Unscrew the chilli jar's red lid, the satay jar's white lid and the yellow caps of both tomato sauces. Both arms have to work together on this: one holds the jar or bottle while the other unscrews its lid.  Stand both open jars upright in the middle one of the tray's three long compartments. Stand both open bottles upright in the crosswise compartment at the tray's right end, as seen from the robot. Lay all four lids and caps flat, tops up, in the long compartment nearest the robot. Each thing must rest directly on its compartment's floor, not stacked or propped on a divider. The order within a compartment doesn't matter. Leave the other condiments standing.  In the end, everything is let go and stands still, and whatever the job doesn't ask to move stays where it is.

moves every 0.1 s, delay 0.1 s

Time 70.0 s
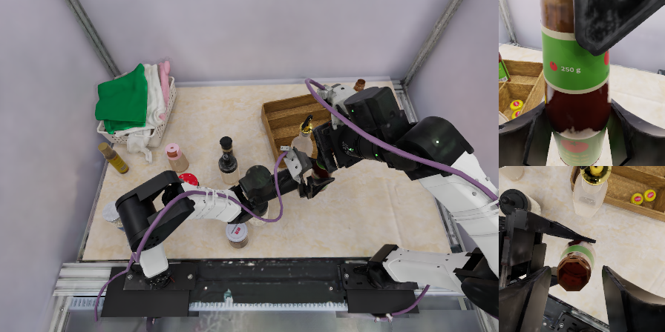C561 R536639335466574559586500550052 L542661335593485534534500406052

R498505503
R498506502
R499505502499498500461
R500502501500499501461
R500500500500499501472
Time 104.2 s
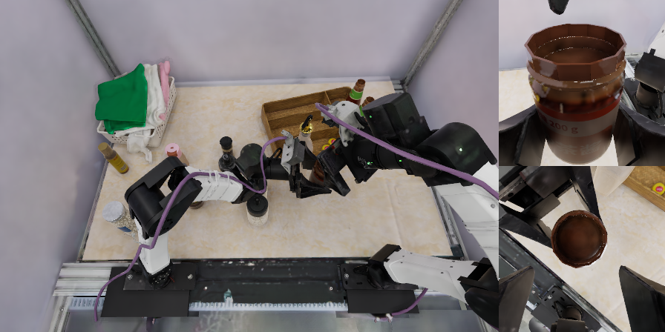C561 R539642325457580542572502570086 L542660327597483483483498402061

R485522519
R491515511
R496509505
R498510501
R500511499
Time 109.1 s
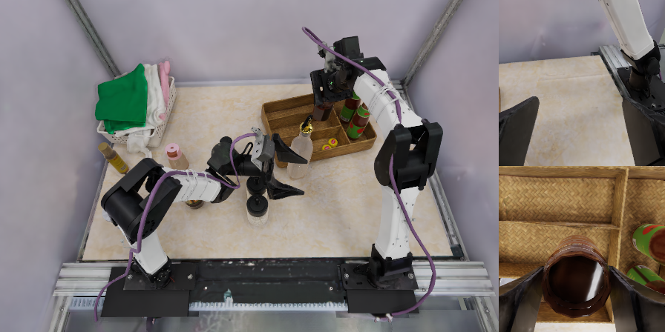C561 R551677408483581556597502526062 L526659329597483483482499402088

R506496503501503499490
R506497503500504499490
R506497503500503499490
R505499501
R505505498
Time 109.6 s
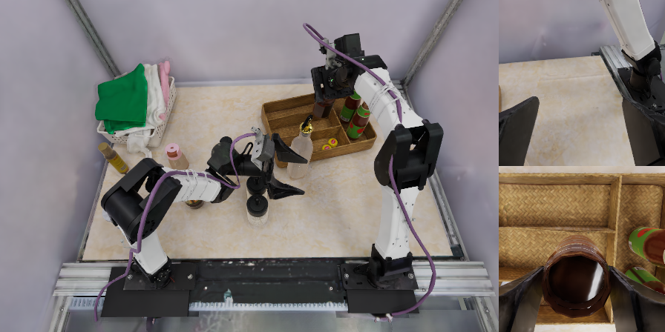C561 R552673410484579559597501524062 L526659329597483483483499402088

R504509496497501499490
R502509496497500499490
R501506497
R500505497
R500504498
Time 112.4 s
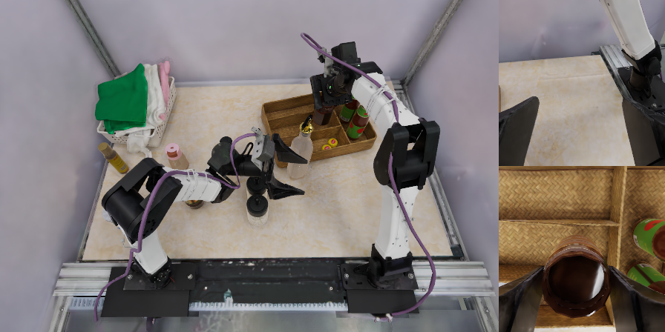C561 R552682408486582555597501523062 L526659329597483483483499402088

R501488502503500501490
R501489501
R501489501
R501490500
R501490500
R501490500
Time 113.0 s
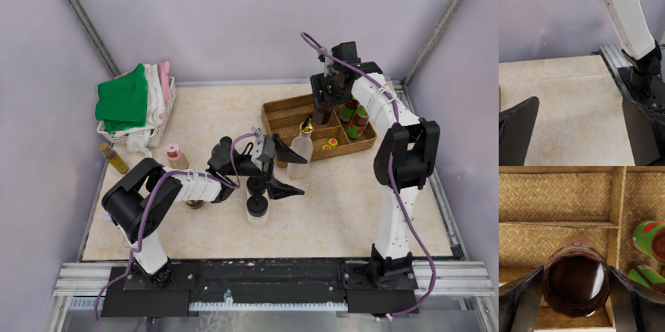C561 R552681409486582556597501523062 L526659329597483483483499402088

R500493500
R499497500
hold
R498503500
R499503500
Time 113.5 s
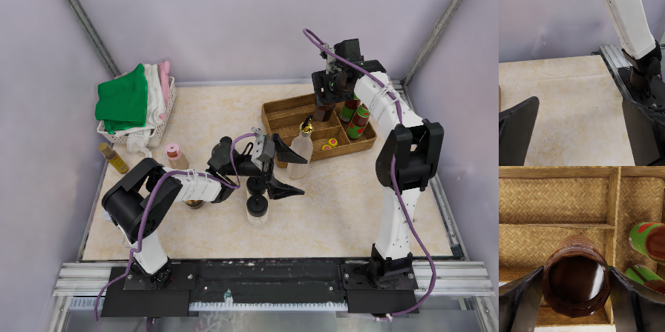C561 R553678409486581558597501523062 L526659329597483483483499402088

R499503500
R499503500
R499503500
R499503500
R500503500
R500503500
R499507501 L507494499500492498500
R499511502500500499490 L514489498499484495500
R499515505502500500490 L518484486499478494500
R499519507503500500490 L518480472500476493500
R499526506 L510476466501475493500
R499528507503500500490 L503476468502474494500
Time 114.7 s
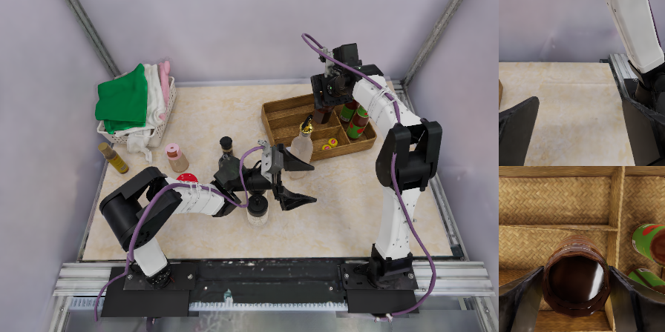C561 R553684409485581557597501523062 L532657320598479500499497400088

R499531504502500500490 L494485473501473496500
R500534501501501500490 L488492476500473499500
R500529500500501500490 L479498479500473501500
R500524500500501499490 L473501481500473502500
R500517502 L466505483500473503500
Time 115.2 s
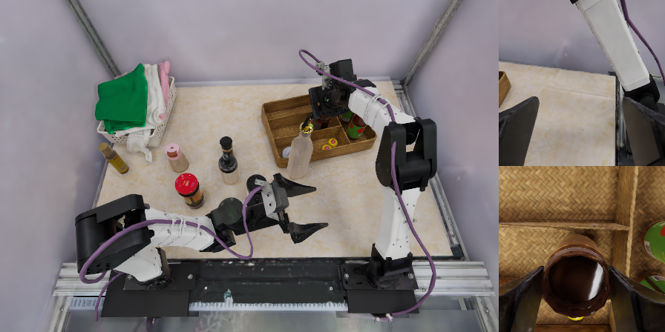C561 R553694408485581557597501523062 L531654306595476521521497402088

R500516504 L461509485500473505500
R500515502 L456514487501474507500
R500513501 L452516489502475509500
R500511500 L457515491502481507500
R501511500 L464513491501486506500
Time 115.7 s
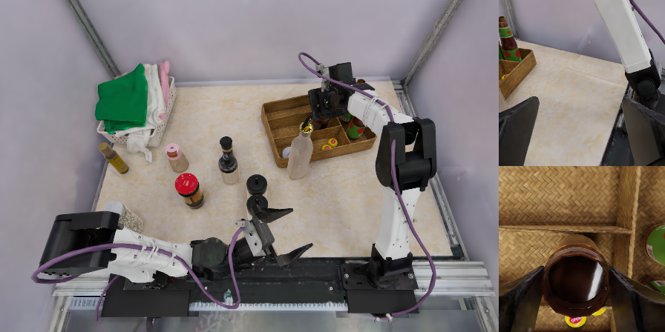C561 R552695408485580558597501523062 L518657295588481543543499410088

R501512499498501499519 L478508495501493504500
R502512499498501499519 L490504494501499502500
R503500491496501499517 L496502496
R505491478493500499500 L498503496
R507475468491501498500 L498503496
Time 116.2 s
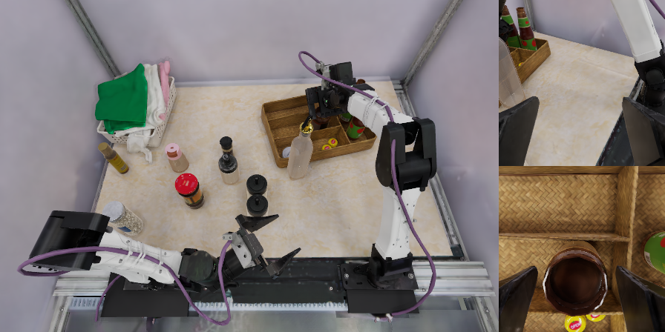C561 R552695410485578561597501523080 L512659293585483550550500414088

R509457462492501498500 L498503496
R496439487503502500500 L498502496
R484430515513502502500 L498503496
R460439529517500503500 L498502496
R437456526515496504500 L499500496
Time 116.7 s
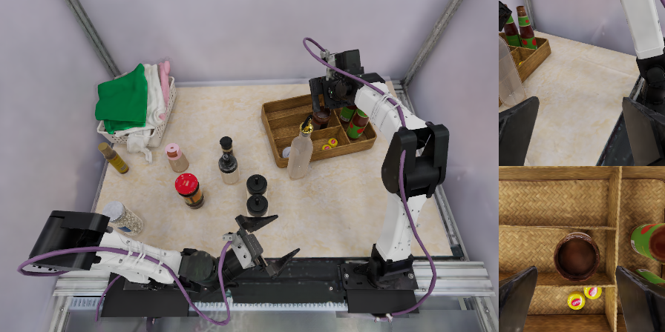C561 R552678409485574565597500522080 L511660293585484550550501414088

R419481508507492503500 L500499497
R413500495501490502500 L501499498
R417511479496490500500
R422511470494490499500
R427509462494490498500
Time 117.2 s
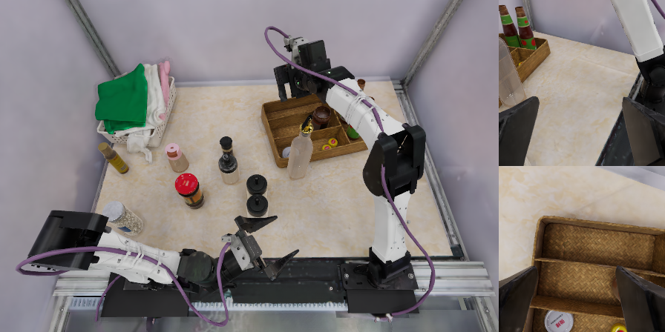C561 R520667411472564572593500537080 L511659292586483549550501413088

R429508456493489498500
R433512449492489496500
R436514444491489495500
R439515441491489495505
R441515438492489494505
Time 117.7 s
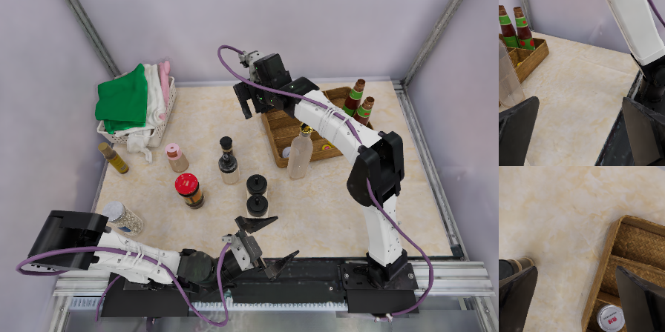C561 R488666392457564563583501555080 L511659292586483548549502413088

R445515435492489494505
R448514433493489493500
R451514430493489493500
R454513429494489493500
R456514428495489494500
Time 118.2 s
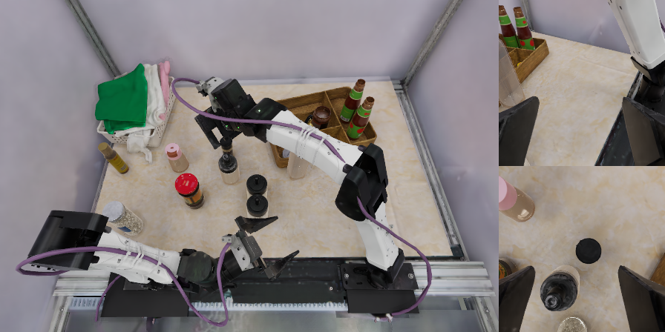C561 R466666370448567553572501569085 L511659292586483548549502413088

R458515427496489495500
R461519427497489495500
R463524428497489496500
R479536443497492493500
R494547458496495491500
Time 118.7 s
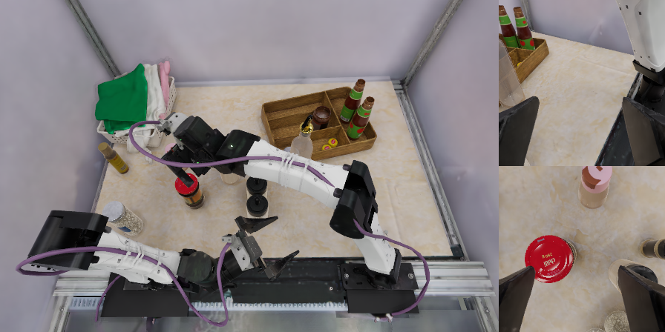C561 R446667339437567540556502583085 L511659292586483548549502413088

R505541480496499491500
R508526493497502493500
R506510500499503496500
R506508501499503497500
R506509501499503496500
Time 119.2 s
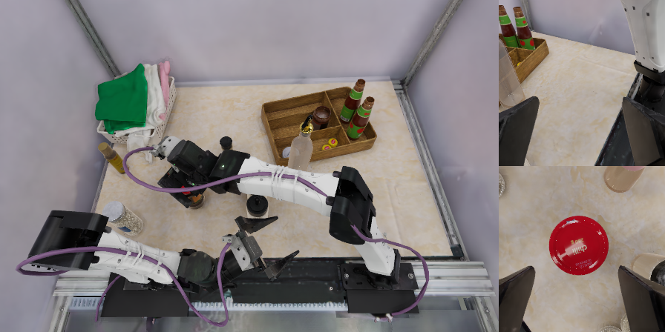C561 R446675333440571537553501585085 L511660292586483548549502413088

R506509500499503496500
R507509500499502496500
R506509499498502496500
R505509498498501496500
R504508498498500496500
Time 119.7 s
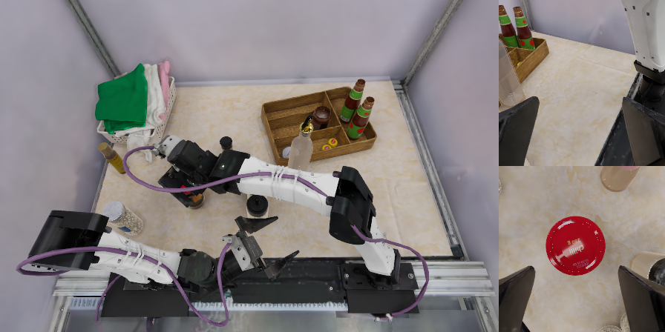C561 R447675334442571538555501583085 L511660292586484548549502413088

R502506499
R500503499
R498498500
R497494501
R497493501
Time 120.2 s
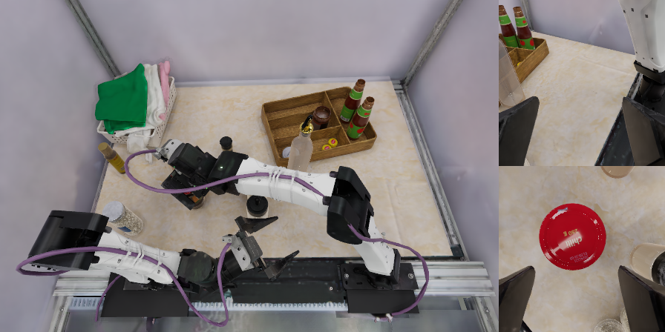C561 R448678333445575537555500583085 L511660292586484548549502413088

R497494501
R498496501
R498497501
R498497500
R499498500
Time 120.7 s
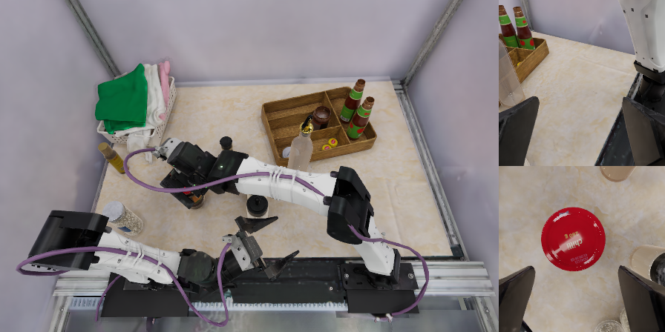C561 R448677333444574537556500583085 L511660292586484548549502413088

R499498500
hold
R491504505
R483510509
R476516513500500502500
R476524512
R486521508
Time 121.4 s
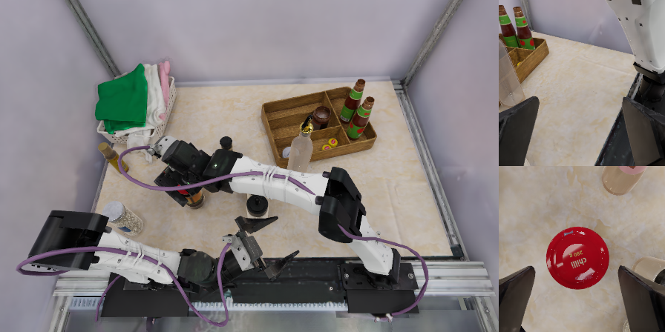C561 R441680336442572538556500583085 L511660292586484548549502413088

R493512506
R498502503
R498497503
R498498502
R499499502
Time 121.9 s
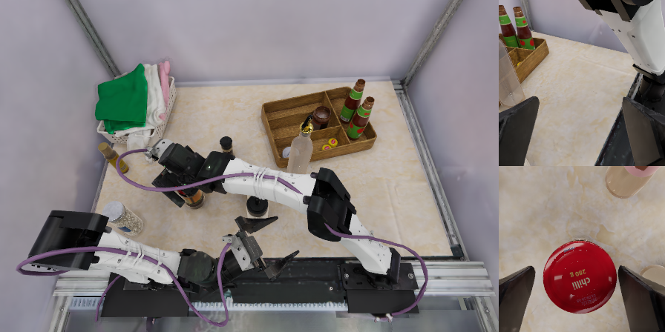C561 R440683337443573538556501583085 L511660292586484548549502413088

hold
hold
hold
hold
R500501499500499500465
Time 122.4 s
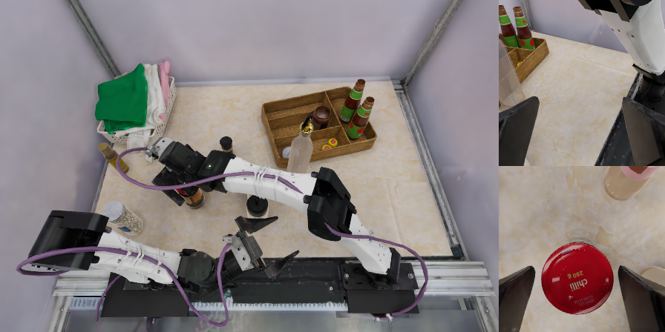C561 R440683338443573538556501583085 L511660292586484548549502413088

R500501499500500499465
R500501499500500499474
R500502499500500499485
R500502499500500499485
R500502499500500500485
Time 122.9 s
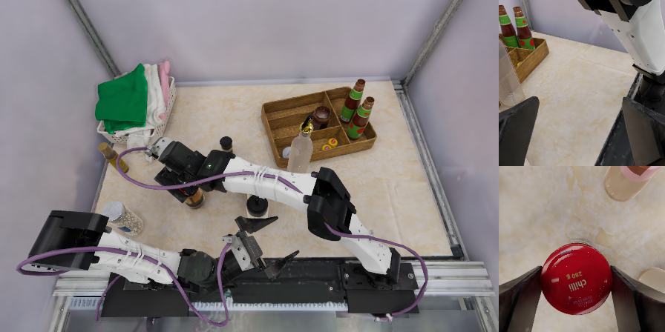C561 R440682338442573538555501583066 L511660292586484548549502413088

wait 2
R494466503503501507490
R487431507507501515490
R507415507507508515490
R526401508508515515490
R550395506509523514490
R570388504509529512490
R578384503509531512490
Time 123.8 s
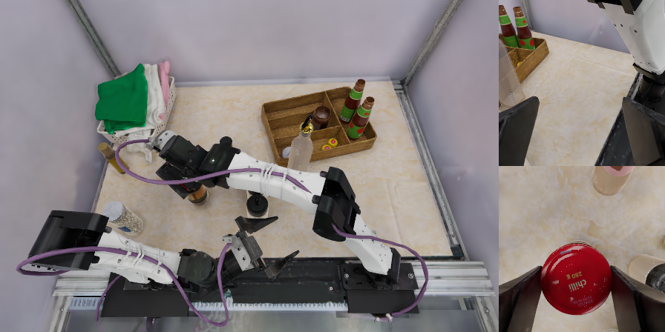C561 R446673338447573543562499578066 L511660292586484548549502413088

R577387502509532513490
R577402501508532512490
R580415500507532511490
R585424499506532511490
R590427499507533512490
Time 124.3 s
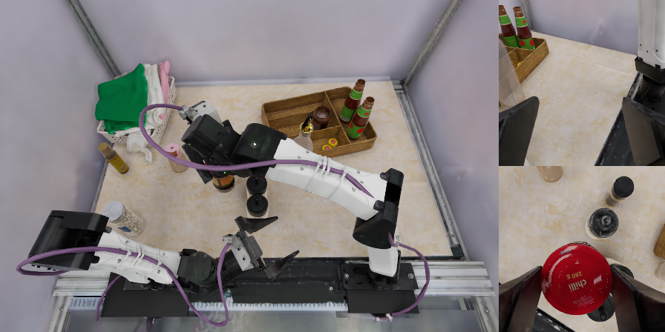C561 R473648337464571561584497553066 L511660292586484548549502413088

R596435499507534512490
R600447499507535510490
R603468500506536507490
R603483499505536504490
R597496496504533502490
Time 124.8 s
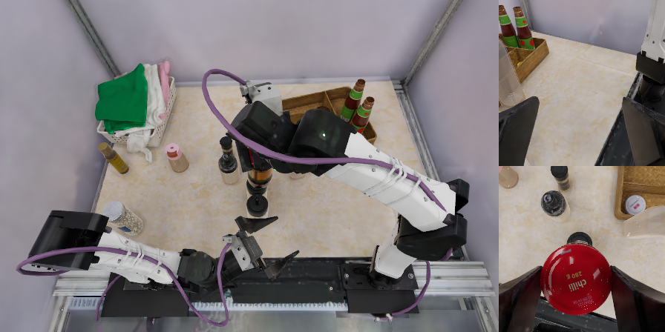C561 R500635334478569569596503527066 L511660292586484548549502413088

R591500494504531502490
R573506493502523499490
R558512492499517497490
R537506497501511497490
R522501501503507498490
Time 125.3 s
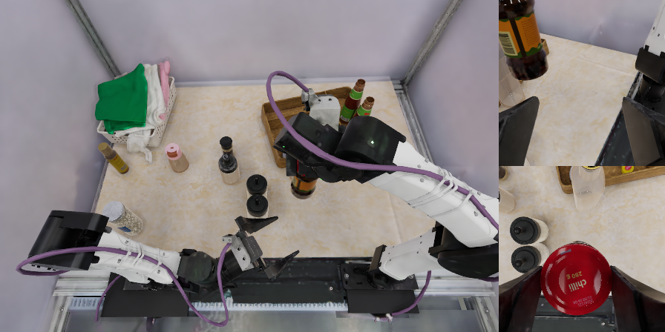C561 R526641329499574567600499502066 L511660292586484548549502413088

R513494502505505500490 L505499499500507499500
R510491503506504502490 L510499498500514499500
R510491503506504501490 L511498504500519499500
R510491503506504501490 L510497507500521499500
R510491503506504501490 L507494509500524498500
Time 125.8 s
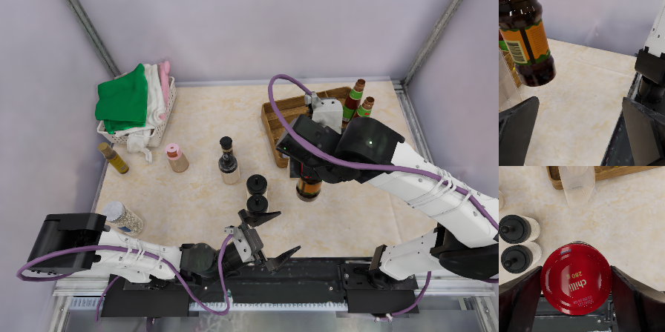C561 R528642329502575566600498500066 L513659297589483542543502410088

R510492503505504501490 L506493508499526498500
R510492504505503501490 L505492509499527498500
R508493504505502500490 L505490507500528498500
R505496504504502499490 L506489507500529498500
R502499504 L508493508501529500500
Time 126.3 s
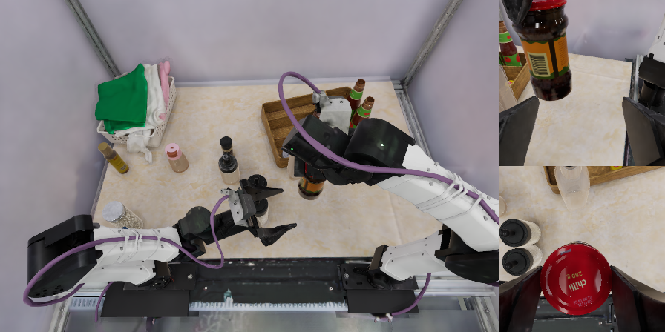C561 R530640329502573568600500498066 L513656309594480527527500404088

R499501503 L510496515501529500500
R498502501 L511497522502528500500
R497502501 L512504529501520500500
R497502501 L512511531501513501500
R497502501 L507507515501508500500
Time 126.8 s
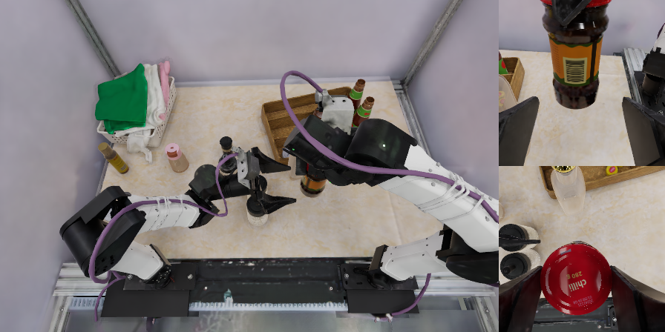C561 R531639329503572570600499497066 L517659325598484507507498400088

R497502501 L504501501502506499500
R498502500 L500494493502505498500
R498502500 L499492493502504498500
L499494495501503498500
L499494496
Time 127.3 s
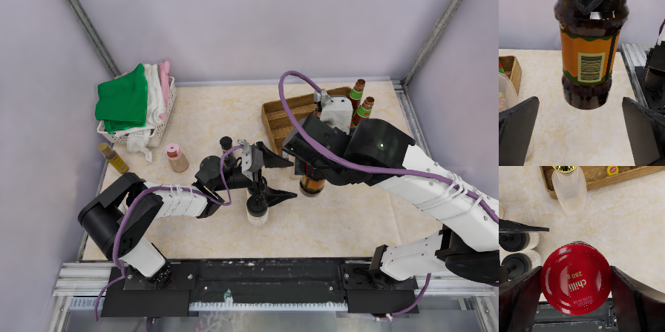C561 R530640330503572570600499497066 L519661328599484502502498400088

L499495497
L499496498
L499498499
hold
hold
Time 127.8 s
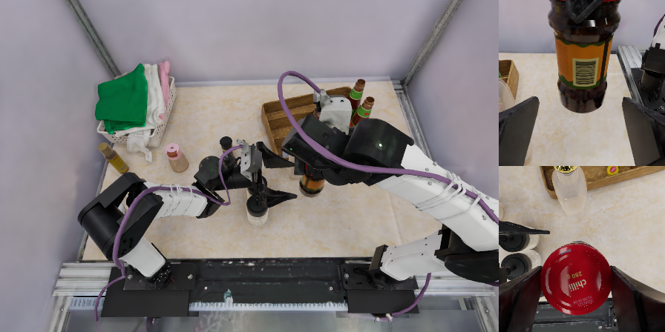C561 R530640330503572570600499497066 L519660327599483500500499400088

hold
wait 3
L510499500
L521500500
L535500501
L545505501
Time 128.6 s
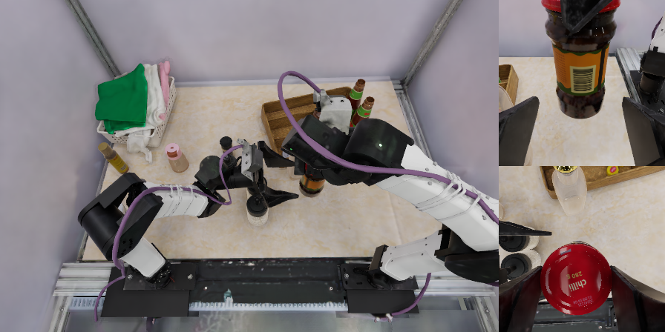C561 R530640330503572570600499497066 L521657326598481498498500400088

L544514504498497504495
L538519506497496505495
L525518507497495505500
L515517508498496505500
L508517507498496505500
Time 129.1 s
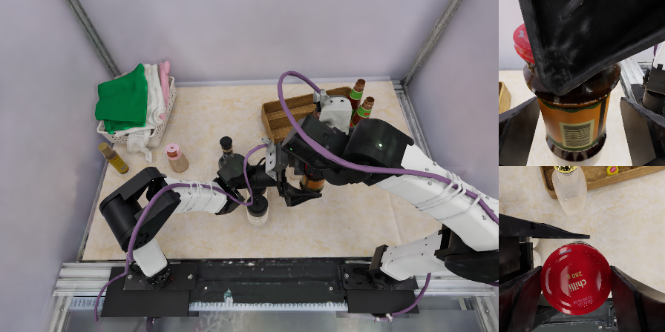C561 R530640330503572570600499497066 L534656326598480498498501400083

L506515505498497504500
L506515505498498504500
L506514504498498504500
L506514503498499504463
L504510501499499503463
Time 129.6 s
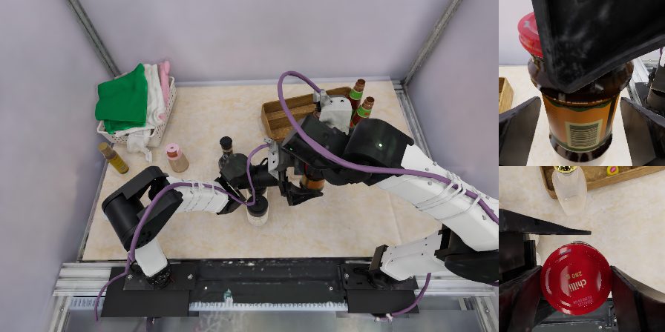C561 R530640330503572570600499497066 L535658327598482500500500400078

L502505500500500501473
L501503501500499501487
L501503501500499501487
L500502501500499501487
L500502501
L500502501
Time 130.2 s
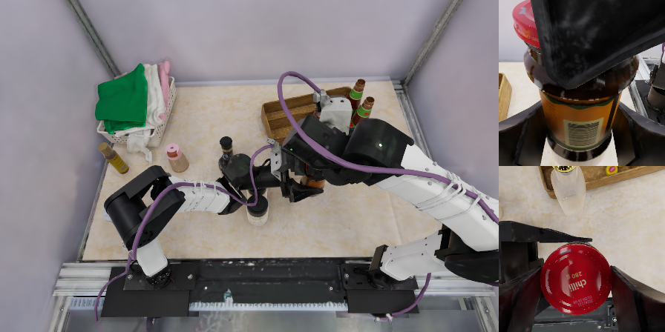C561 R530640330504572569600498497066 L536659327599483500500499400061

R489498500499486501490 L500502501500500500490
R480497500499471501490 L500502500500501500490
R476495497500454501490 L499502498499504500490
R474491492501440503490 L499500493500508500490
R476489487501433505490 L498496491500511499490
R476488483502430505490 L498494490500513499490
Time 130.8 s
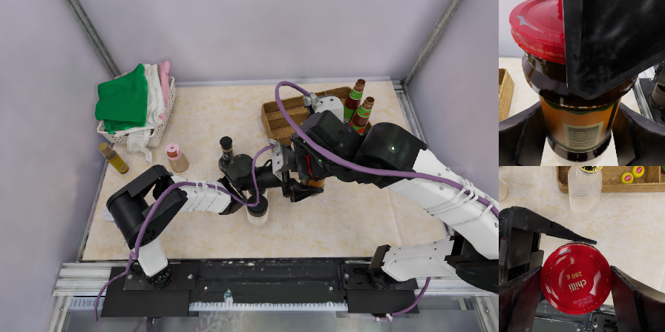C561 R529642330481574564594496533066 L536661327599485500500499400061

R478490480501430505490 L497495491500512499490
R479492478501430505490 L496495492500512499490
R481493477501430506490 L495495494500511499490
R484492475501431507490 L494495495500511498490
R486491476501434508490 L494494495500510498490
